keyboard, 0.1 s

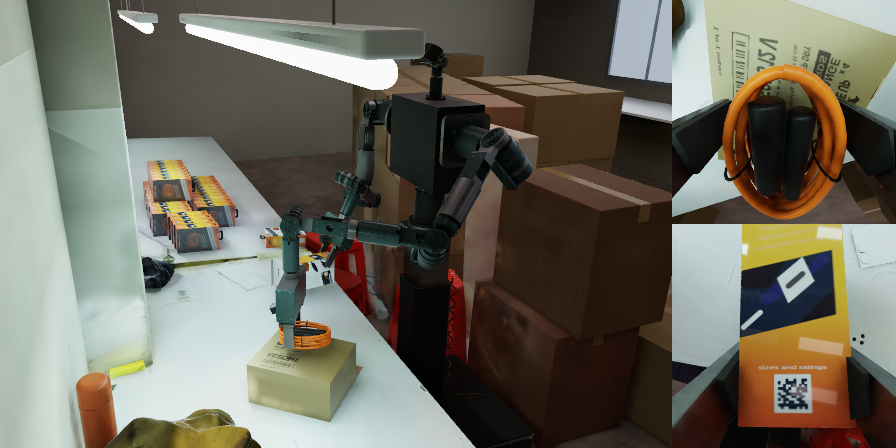R -39 809 1854, -41 88 -24, -51 0 86, 46. L -107 756 1283, -1 100 0, 13 1 99, 76. Camera 921, 0 34 94, 100 0 0

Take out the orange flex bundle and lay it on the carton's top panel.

R> a1 f6 x26 L> f7 w1 x41
